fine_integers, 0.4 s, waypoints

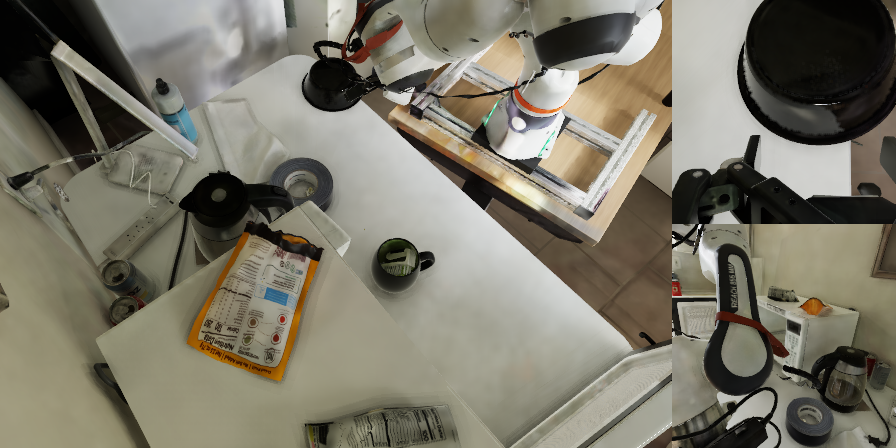R 133 -392 63, 6 -60 -80, -98 12 -16, 88. Camera 812 92 922, -35 -29 -89, -64 77 0
13324,-39157,6273,17234,-20592,7356,8782

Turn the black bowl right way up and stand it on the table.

8149,-41371,6142,16587,-24148,12496,8790
